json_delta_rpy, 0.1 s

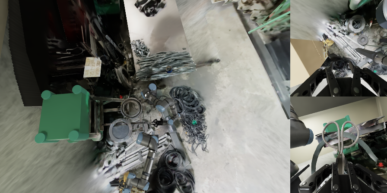R 18 133 7, 100 1 1, 1 -95 -31, 27. L 298 835 394, 0 0 -100, -33 -94 0, 60. Camera 119 366 2182, 0 -29 -96, -100 1 0

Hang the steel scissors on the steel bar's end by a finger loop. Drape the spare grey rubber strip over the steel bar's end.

{"right": {"grip": 0.00}, "left": {"grip": 0.68}}
